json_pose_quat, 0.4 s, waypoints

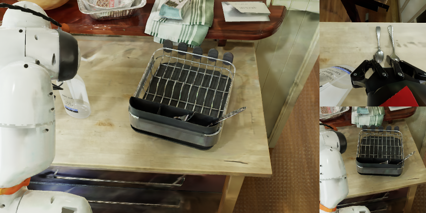R 393 370 24, -42 -14 -90, -33 94 1, 47. Camera -130 -340 1050, 57 25 -78, 40 -92 0
{"arm": {"position": [0.393, 0.370, 0.024], "rotation": [0.223, 0.165, -0.960, 0.034], "gripper": 0.047}}

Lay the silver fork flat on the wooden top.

{"arm": {"position": [0.318, 0.271, 0.154], "rotation": [0.123, -0.003, -0.988, 0.096], "gripper": 0.046}}
